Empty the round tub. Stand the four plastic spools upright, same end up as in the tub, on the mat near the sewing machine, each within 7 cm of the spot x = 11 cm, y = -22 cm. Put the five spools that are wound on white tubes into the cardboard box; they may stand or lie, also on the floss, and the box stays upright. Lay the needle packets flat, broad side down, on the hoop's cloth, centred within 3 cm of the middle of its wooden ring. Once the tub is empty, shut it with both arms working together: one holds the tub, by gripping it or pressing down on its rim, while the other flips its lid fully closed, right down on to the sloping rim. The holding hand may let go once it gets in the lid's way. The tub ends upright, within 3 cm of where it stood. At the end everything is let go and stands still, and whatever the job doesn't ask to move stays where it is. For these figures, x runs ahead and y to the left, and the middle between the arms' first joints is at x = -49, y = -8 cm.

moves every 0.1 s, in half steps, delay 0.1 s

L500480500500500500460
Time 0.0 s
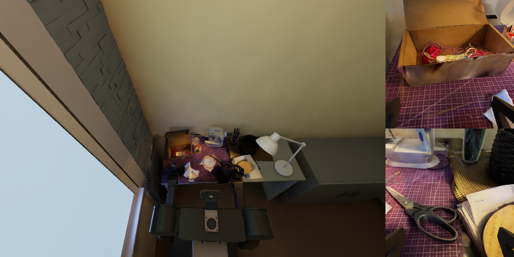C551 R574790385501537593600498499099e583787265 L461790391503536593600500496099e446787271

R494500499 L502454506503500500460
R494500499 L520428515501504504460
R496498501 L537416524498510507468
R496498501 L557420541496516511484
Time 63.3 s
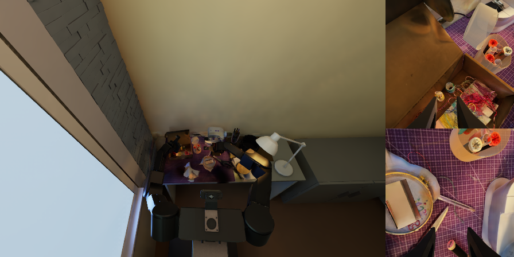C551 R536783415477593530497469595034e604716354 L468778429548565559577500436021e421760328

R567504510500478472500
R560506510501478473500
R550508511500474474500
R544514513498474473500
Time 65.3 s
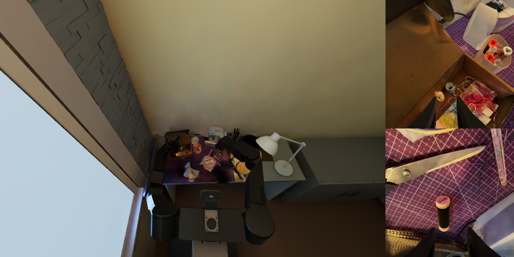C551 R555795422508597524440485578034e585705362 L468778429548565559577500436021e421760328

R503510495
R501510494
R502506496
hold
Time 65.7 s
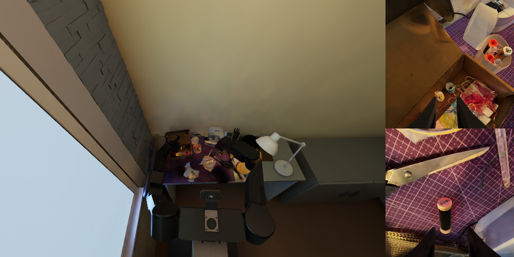C551 R555796422508597524440486578034e585706362 L468778429548565559577500436021e421760328

hold
hold
R502516499500500500495
R502532499500500500495
R503542495
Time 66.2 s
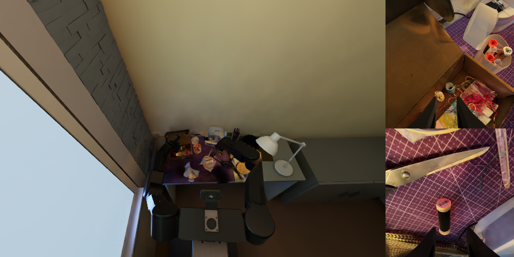C551 R556798422508597525439485578031e585707362 L468778429548565559577500436021e421760328

R499538496
R498528501
R500522503
R500514500499502498495
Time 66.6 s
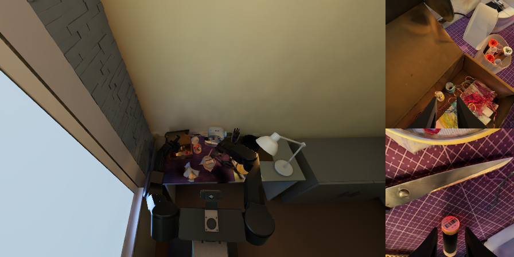C551 R556805421508597524439486578029e583711362 L468778429548565559577500436021e421760328

R500506500499502498495
R497500503500502500495
R497498503500500500495
R496498501500500500495
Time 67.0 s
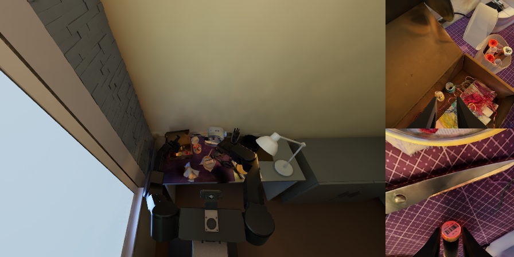C551 R556806422508597524440486579021e582712362 L468778429548565559577500436021e421760328

R496498501500500500495
R496498501501500502495
R498498501501500502495
R500500500500500500495
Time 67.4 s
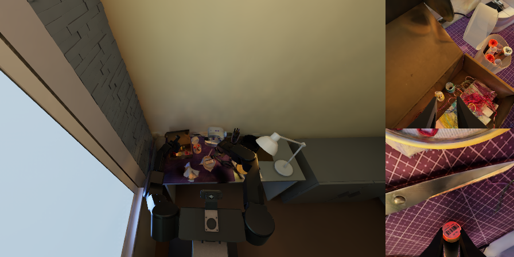C551 R556806422509597524440486578016e582712362 L468778429548565559577500436021e421760328

R503498500500500500495
R500498500500500500495
R500480500500500500508
R501460502
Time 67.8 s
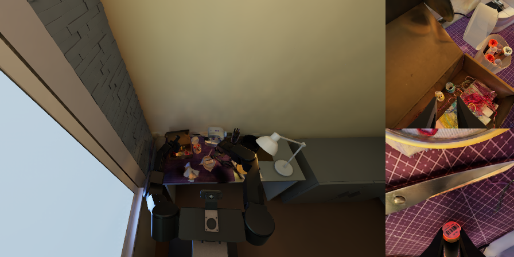C551 R556806421509597524440486579015e582712362 L468778429548565559577500436021e421760328

R497462500503506510500
R504460507508514519500
R514472499507522525500
R512478496507524528500
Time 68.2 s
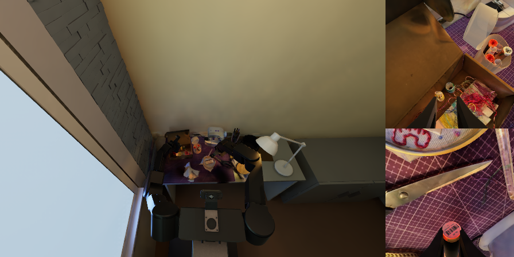C551 R555799421502596527448478583016e590710360 L468778429548565559577500436021e421760328

R502480490507522531500
R500490484505522532500
R503488485505522532500
R506482488506524529500
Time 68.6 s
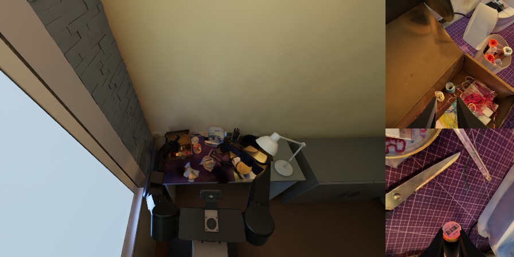C551 R554796421487594532467465588016e601713356 L468778429548565559577500436021e421760328

R506480488507524528500e562536459
R503482487508522529500e558540458
R499484486507522533500
R506482488507522531500
